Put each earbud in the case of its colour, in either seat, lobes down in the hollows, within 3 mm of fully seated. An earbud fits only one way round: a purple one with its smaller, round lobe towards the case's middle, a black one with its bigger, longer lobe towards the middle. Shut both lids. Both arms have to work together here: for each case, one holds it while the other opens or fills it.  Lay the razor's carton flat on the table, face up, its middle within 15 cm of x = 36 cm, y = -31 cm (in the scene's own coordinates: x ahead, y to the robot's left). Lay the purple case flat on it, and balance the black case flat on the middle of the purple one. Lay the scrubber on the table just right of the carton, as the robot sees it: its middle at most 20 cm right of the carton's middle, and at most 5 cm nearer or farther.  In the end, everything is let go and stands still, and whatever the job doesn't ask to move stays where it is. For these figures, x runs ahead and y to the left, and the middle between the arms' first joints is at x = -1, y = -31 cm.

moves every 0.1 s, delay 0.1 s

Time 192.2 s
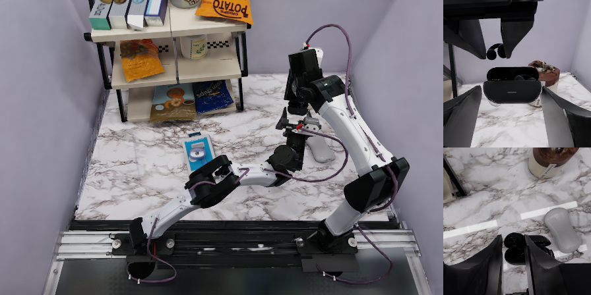C560 R563670399515563576598499482026 L567678389517464592598503483069

R502508496
R504513492500500501500
R504513492
R502510493
R499505498504500503500
R498507498503500503500
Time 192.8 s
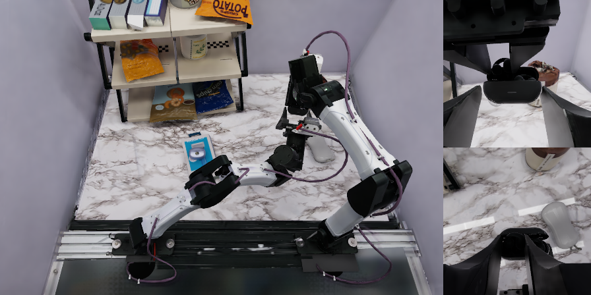C560 R564674395515564575598498482026 L567678389518464592598503482069

R497508497503500502500
R496507498503500502500
R496508497
R497509496
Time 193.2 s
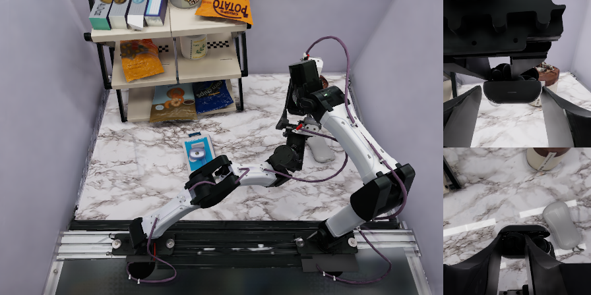C560 R564675394514563577599499483026 L567678389518464592598504482069

R499510496
R500509497
R500509497
R500509496
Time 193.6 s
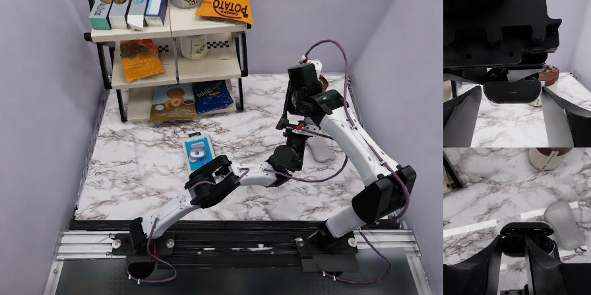C560 R563676394513562577599500483026 L567678389518464591598504482069

R500510496
R500510496
R500510496
R500510496
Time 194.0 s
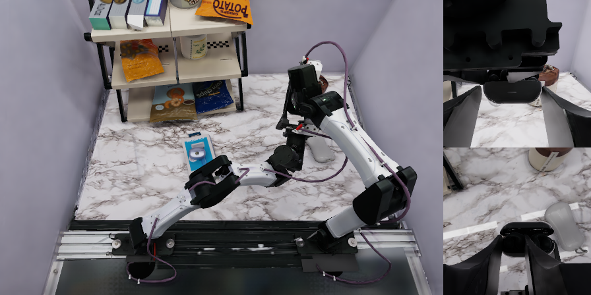C560 R563676394514561578598500483026 L567678389518464591598504482069

R500510496
R500510496
R500510496497500500500
R500509496496500499500
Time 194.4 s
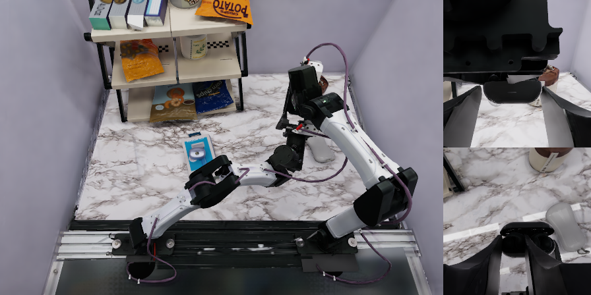C560 R563676394514560579598502481026 L567678389518464591598504482069

R500509496496499499500
R500509496496499499500
R501509496496499499500
R501509496496499499500
R500508496496499499500
R500508497496499499500
R500507497497499499500
R500507497497499499500
R501506498497499499500
R501506498497499499500
R501506498497499499500
R501506498497500499500
R501506498497500499500
R500505498
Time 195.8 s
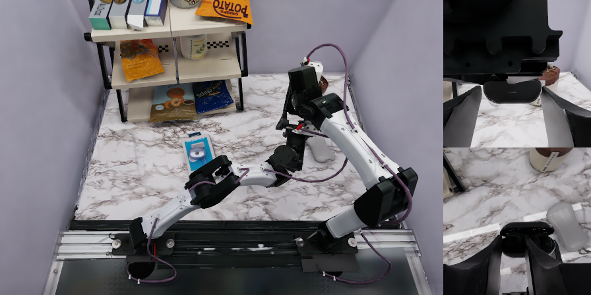C560 R563677394514560579598502481026 L567679389517464592598504483069

R501505498
R501505498
R501504498 L501498500
R501503498 L501497500
R501503498 L501497500
R501503498 L501497500
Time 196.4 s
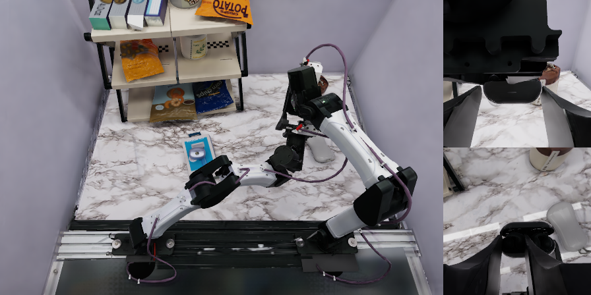C560 R563677394514560578598502481026 L567679389517465592598504483069

R501502498 L501497500
R501502497 L501497500
R501502498 L501496500
R501502498 L501497500
R501502498 L501497500
R501502498 L500497500
R501502497 L500496500
R501501497 L500496500
R501501498 L500496500
R500501498 L500496500
R500501498 L500496500
R499501498499500499514 L500496499
R498501498499500499505 L500496499
R498501498 L500496499
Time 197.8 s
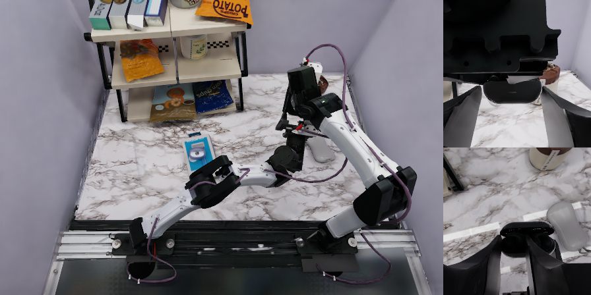C560 R563677394514561578598502481035 L567679389518465592598504483069

R498501498499499499495 L500497500
R498499498 L499497500
R498496498 L499497500
R498490498 L499497500
R498484497 L499497500
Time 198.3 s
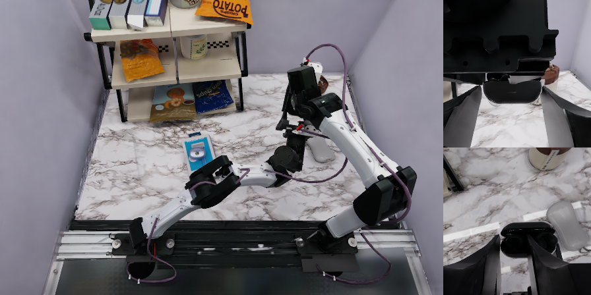C560 R563677394514561578598502481031 L567679389518464592598503482069

R498477494 L500498501
R498470492
R500468495502495500500 L499506502499502502490
R502469501504490501500 L499513502498505504490
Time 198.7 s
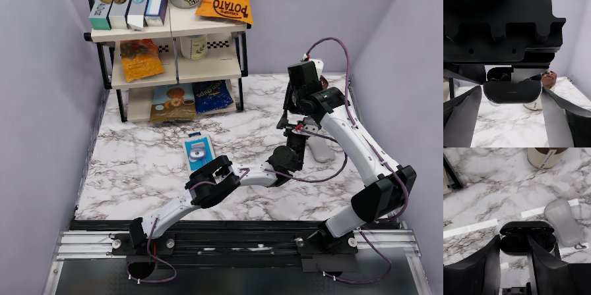C560 R563673392515564575598499481031 L567676388517461590598500481069

R504472511507484502495 L497517503498509505490
R505471518510478503495 L495520504497512505490
R508470526514474504492 L491516506497515504490
R509469530518471504492 L489513505496517502490
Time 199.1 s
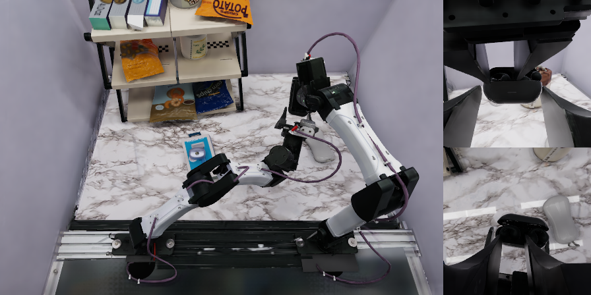C560 R566675392502570571600500497025 L566679389528461588596504471069

R507472532522469505492 L489510505495519501490
R504472535525468505492 L490507504495520500490
R506473537528470503492 L487501505495521498490
R508473539529472502493 L484494505495520496490
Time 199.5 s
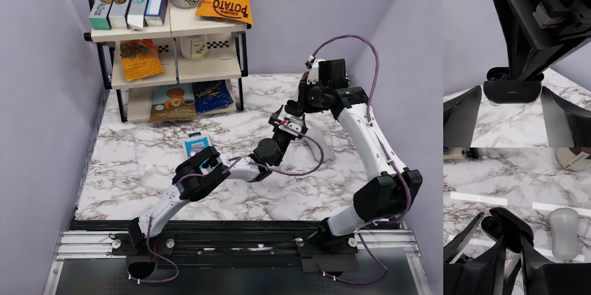C560 R568681394474569568596511525013 L565684392549465580587509451069

R508469536529481500495 L485489502496514494490
R508470537528486498500 L485483501496513493490
R511475537527490496500 L484481501497512492490
R512479536525493496500 L484480501497511492490
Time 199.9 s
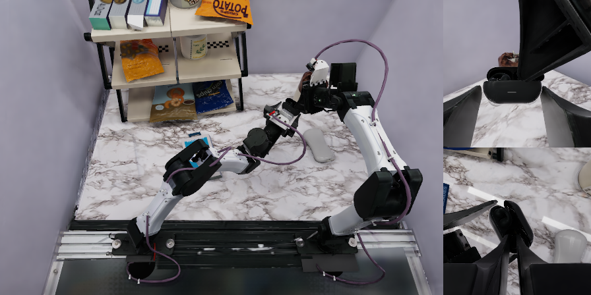C560 R566681396455561565587515546007 L563685395563469571576509436069

R511480535523497495500 L485477501497509492490
R511482533521501494500 L486475500498507491490
R509482531519504494500 L487472500498506491490
R508483530518505494500 L486470500499506490490
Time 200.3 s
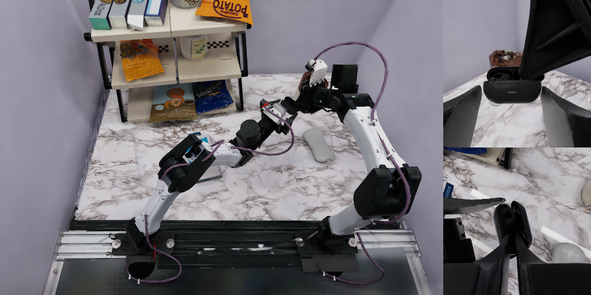C560 R565682398450556566584514553006 L562686398572472564568507427069

R506483528517505494500 L486468501499505490490
R505484527515505494500 L487468501500503490490
R507484524514505495500 L487469501500499490490
R509483523514505495500 L488469500500497490490
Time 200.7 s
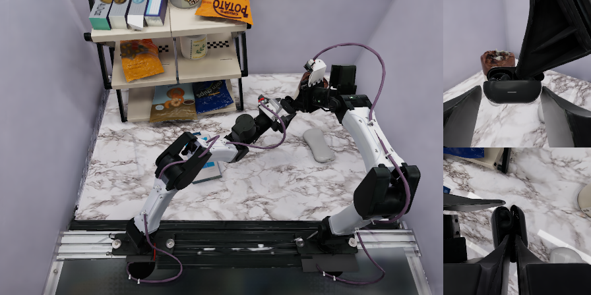C560 R564682400450555567584511553005 L561685398578473557560506420069

R510482522514505495500 L489468499501495489490
R509482522514505495500 L489468499501494489490
R509481522514505495500 L489467500501494489490
R510482522514505496500 L489468499501494490490
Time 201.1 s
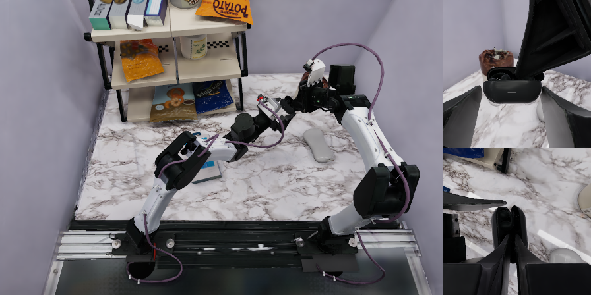C560 R564682401450554568584510553005 L561685398578473557560504420069

R510484520512505496500 L490472499502494491490
R512487517510506496500 L491476499502495492490
R515490515508506496500 L494479498503497493490
R517491514507507496500 L495480497504498494490
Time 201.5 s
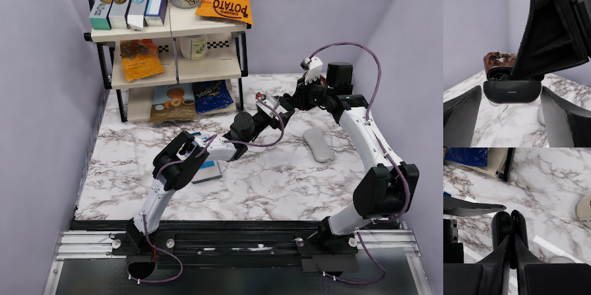C560 R561680402449551569583508555004 L560682399575473561563501422069

R518492513507507496500 L497481497504499494490
R518492513506507496500 L497482497504499495490
R518492513506507496500 L497482497505500495490
R518494514506507496500 L497483497505500495490
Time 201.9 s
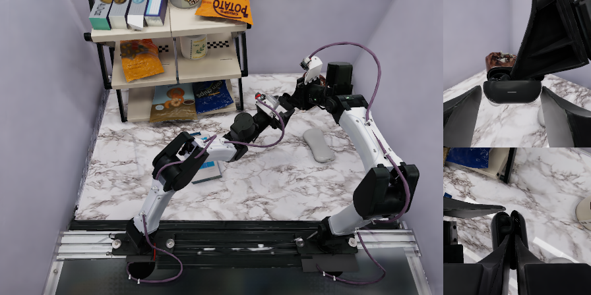C560 R561679402449550570583508556004 L559682399574473562564500423069

R519494514506507496500 L498484497505500495490
R519494514506508496500 L498484497505500495490
R519494514506508496500 L498484497505501495490
R519494514506508496500 L498484497505501495490
R519495514505508496500 L498484497505501495490
R519495514505508496500 L498485497505501495490
R519495514505508496500 L498485497505501495490
R519495514505508496500 L498485497505501495490
R519495514505508496500 L498485497505501495490
R519495514505508496500 L498485497505501495490
R519495514505508496500 L498485497505501495490
R519495514505508496500 L498485498505500495490
R500500500500500500500 L500500500500500500490
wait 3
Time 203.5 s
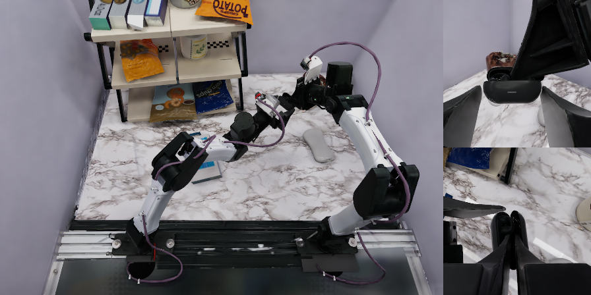C560 R561679402448550570583508556004 L559681399574473562564500424069

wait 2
L500501499499497497490
L500502499496495495490
L500504497494492493490
L498505498492489491490
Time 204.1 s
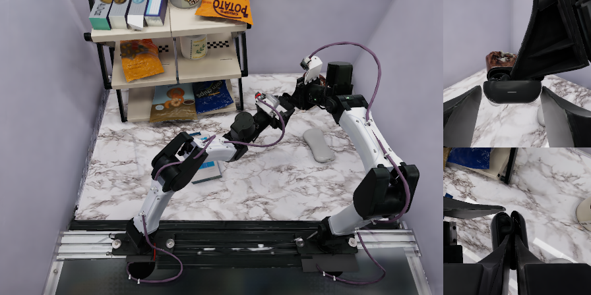C560 R561679402448550570583508556004 L559682399572474564566497425069

L498507498490486489490
R501499501 L497508498489484488490
R501498502 L497509498488483488490
R502498502 L497510497487483488490
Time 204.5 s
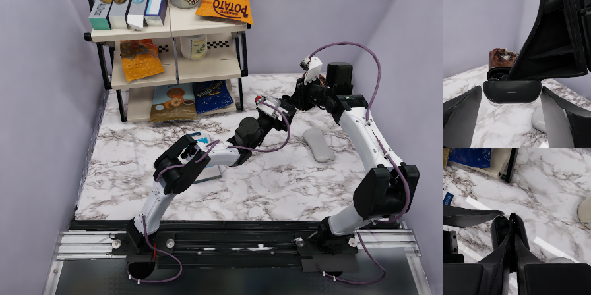C560 R561679402448550569582508556004 L560682397562474574573485434069

R503498503 L497510497488484488490
R504498504 L498511498488485489490
R505497505502502499500 L498511499489486489490
R506496507503503499500 L499510500489486490490
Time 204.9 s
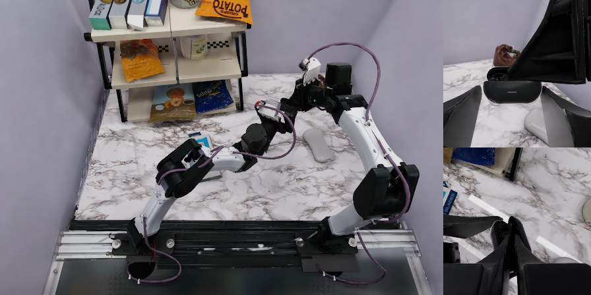C560 R559680400446551567581510558004 L559683395550477583579473445069

R507496508504503499500 L499508502492489492490
R508495509504504498500 L500507504494491495490
R508494510505504498500 L500506505496493497490
R509494511505505498500 L501505505497495498490
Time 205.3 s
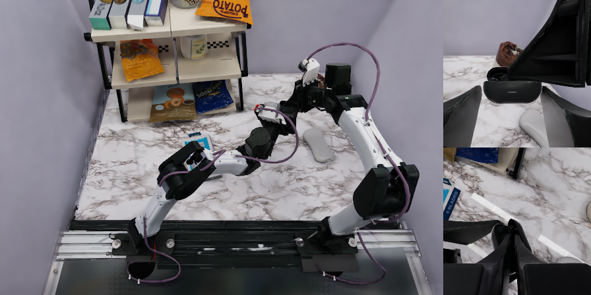C560 R559680400445552565580511559004 L559684394544479587580466451069

R509494511505505498500 L501505505498495498490
R510494511505505498500 L502505505498496498490
R510494511505505498500 L502505504498496498490
R510495510505505498500 L502505504499497498490
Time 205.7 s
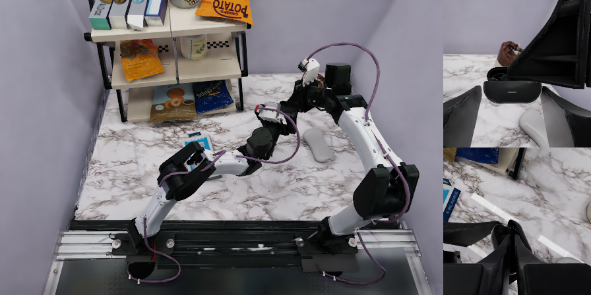C560 R559680400445551566580511559004 L559684394542480589582465454069

R510496510504505498500 L502506503
R510497509503505498500 L502506502
R510498508503505498500 L501506501
R509498507502504498500 L501506501
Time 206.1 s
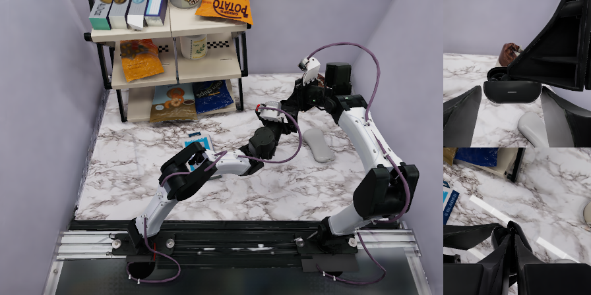C560 R559680401446551567581510558004 L559683395539480590582463456069

R508498506502504498500 L500506501
R508498506502504499500 L500505501
R507497506502503499500 L500505500
R507497506502503499500 L500505500
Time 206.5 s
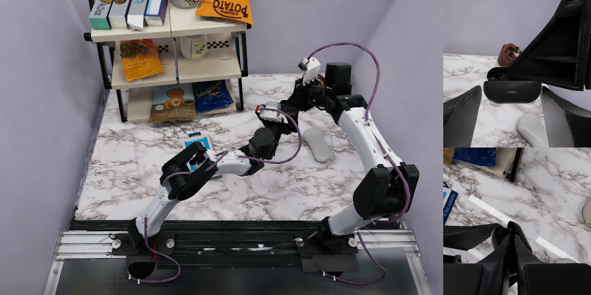C560 R559680401446551567581510558004 L559684395539479590581462456069

R506497506502503499500 L499505500
R506497506502503499500 L499505500
R506497506502503499500 L499505500
R506497506502503499500 L500504500
R506497506502503499500 L499504500
R506497506502503499500 L499504500
R506497506502503499500 L499504500
R506497506502503499500 L499504500
R506496507502503499500 L499504500
R506494508502503499500 L499504500
R506491510502503499500 L499504500
R505488512502503499500 L499504500
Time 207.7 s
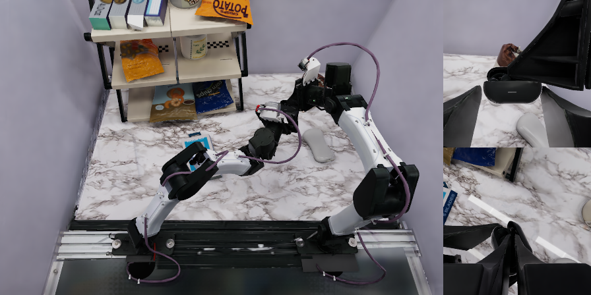C560 R559680401446551567581510558004 L560684395540479589581463455069

R507483515502503499500 L499503500
R508478519504502499500 L499503500
R511473522505502499500 L500502499
R513470525507502499500 L500503498
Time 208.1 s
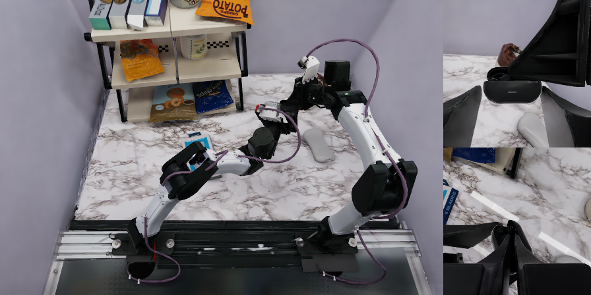C560 R559680401446555564581513557004 L559684396540478589581463455069

R514470524509503499500 L501503498
R514472523511503499500 L502505497
R515472522513503499500 L503505496
R514472522514503499500 L502505497
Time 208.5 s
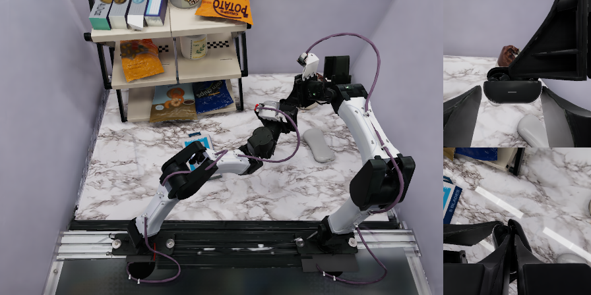C560 R559680402445557561581516557004 L559683396540478589581462454069

R514472523514503498500 L502506497
R513472523514503498500 L502505497
R513472523514504498500 L501506497
R513473523514504498500 L501505497
R513472523514503498500 L501506497
R513472523514503498500 L501506497
R513472523514503498500 L501506497
R513473523514503498500 L501506497
R513473523514503498500 L501505497
R500500500500500500500 L501505497
L501506497
L501506497
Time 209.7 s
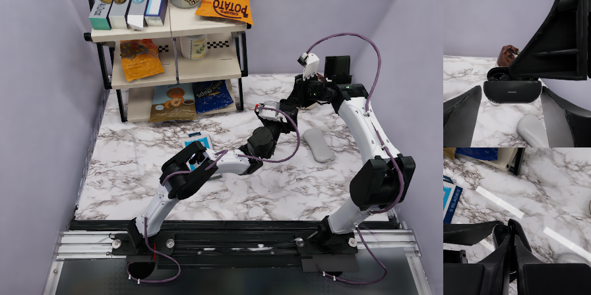C560 R559680401445558561581517557004 L559683396540478589581463454069

R501498502 L502505497
R501497502 L502505497
R501498502 L501505498
R500497500 L500505499
R500497499 L500505500
R501495498 L500504500
R502492497 L500503500
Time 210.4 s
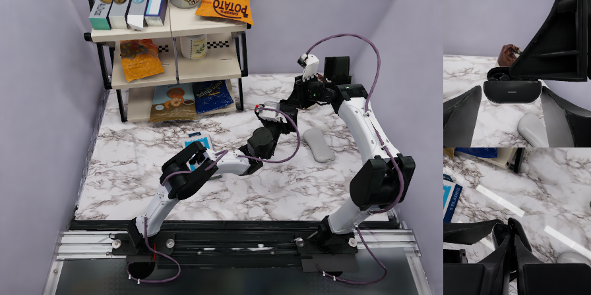C560 R559681401445558560581517557004 L559684395540478589581463455069

R503489496 L500502501
R503486496 L500502501
R503484496
R503481497503500500500
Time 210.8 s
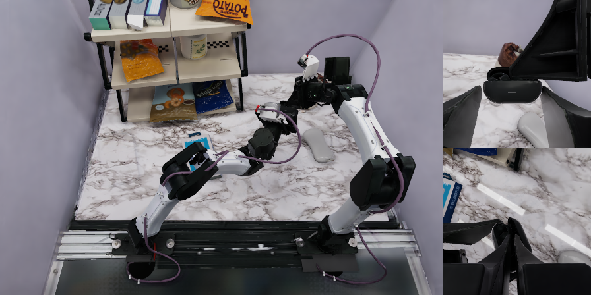C560 R560681400446559560581518556004 L559685395540479589581463455069

R501480498504500500500
R501479498504500500500
R500479499505499500500 L498499502
R500479499505499501500 L498499502
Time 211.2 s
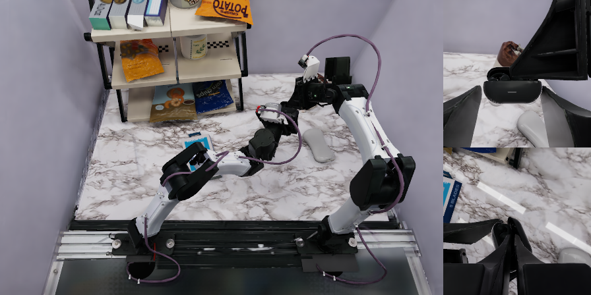C560 R560682400446560559581518555004 L560685394540479589581463455069

R500479499505499501500 L498499502
R500479499505499501500 L498499502
R499480500505499501500 L499499502
R498481500506499501500 L499500502
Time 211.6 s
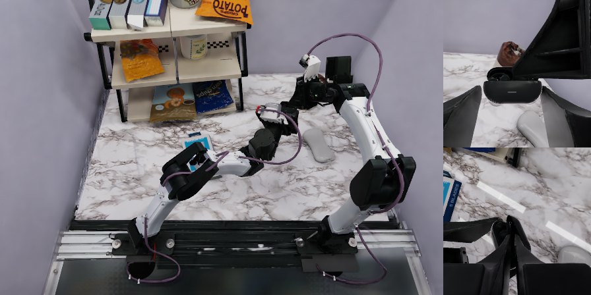C560 R561681400447561559582518555004 L560684394540479589581463455069

R496484501506498501500 L499501502
R496487502505498501500 L500502502
R495490502504498502500 L501504501
R493493502503497502500 L502505500499502503490
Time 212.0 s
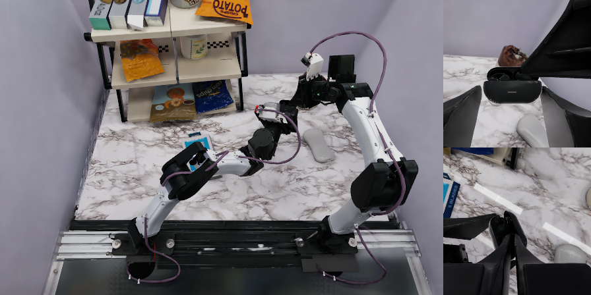C560 R562678399448560561582516554004 L559683395538477590581462456069

R493494502502497502500 L503505499499502503490
R493494501502497502500 L504505498499502503490
R493495501502498502500 L504505498499502503490
R494497501501498502500 L504505498499502503490
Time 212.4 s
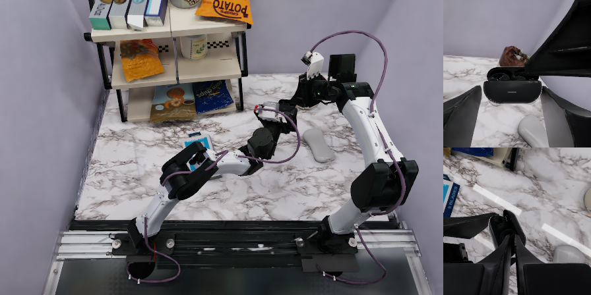C560 R562677400448559562582515555004 L558683396538477590581462456069

R494498500501498502500 L504505497499502502490
R494499500501498502500 L504504497
R494501497 L504503497
R495503495497498502500 L503503498
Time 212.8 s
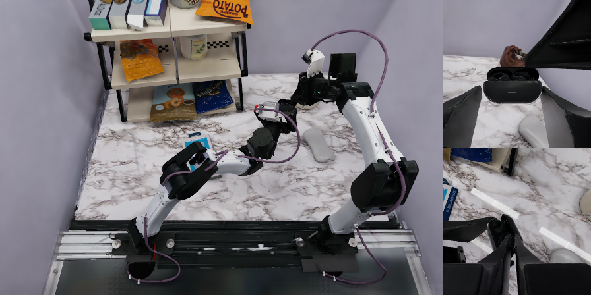C560 R562676402448557564582513555004 L558684396538478590582462456069

R495504494497498502500 L503503498
R495504494497498502500 L503502498
R495504494497498502500 L503501497
R496504494497499501500 L503500498
